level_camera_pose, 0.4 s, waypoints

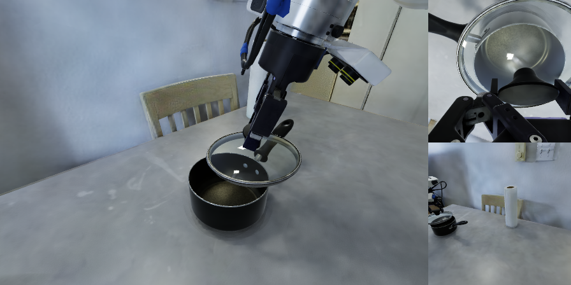R 64 182 318, -29 96 6, -23 -1 -97, 66. Camera 356, -1 52 85, 100 2 0
R516546330471596506477499403066

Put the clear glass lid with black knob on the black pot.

R511546330474596506475500403025
